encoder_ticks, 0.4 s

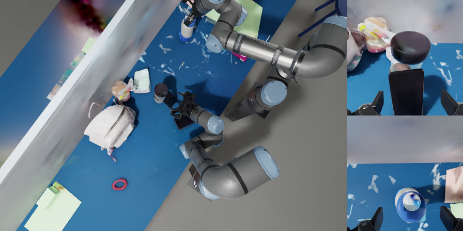R joints -84 -89 -109 -52 88 6, 565 -361 249, 35 0 -94, 0 -100 1, 88. L joints -117 -99 -149 29 109 -18, 401 24 138, 80 -5 -60, -3 -100 5, 87. Camera 268 218 1452, 7 -9 -99, -82 -57 0
1096,1033,807,1460,3047,2111,88,716,921,352,2376,3284,1842,87

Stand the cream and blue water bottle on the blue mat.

1091,1018,809,1470,3049,2106,88,716,922,352,2375,3284,1842,87
